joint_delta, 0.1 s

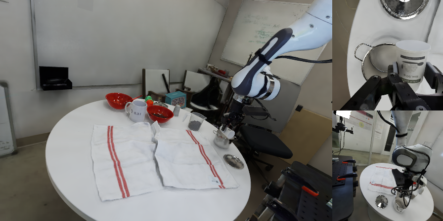R joints -26 39 -5 -120 12 161 -18, 481 -301 109, 2 0 -100, 38 92 1, 39. Camera 256 511 473, 56 -72 -41, -69 -68 25

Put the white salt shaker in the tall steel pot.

R498513488533488468497461
